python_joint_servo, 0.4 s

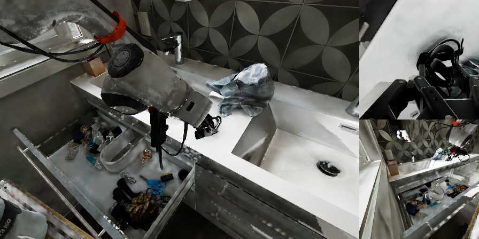R joints -59 13 28 -136 47 187 -17, 489 -386 43, 50 -31 -81, 81 49 31, 41. Camera 119 -495 446, 61 36 -70, 45 -89 -6
arm.servo_j([-1.035, 0.229, 0.483, -2.380, 0.822, 3.266, -0.303])
arm.gripper.move(0.041)

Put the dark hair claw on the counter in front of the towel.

arm.servo_j([-1.043, 0.231, 0.489, -2.382, 0.830, 3.273, -0.309])
arm.gripper.move(0.001)
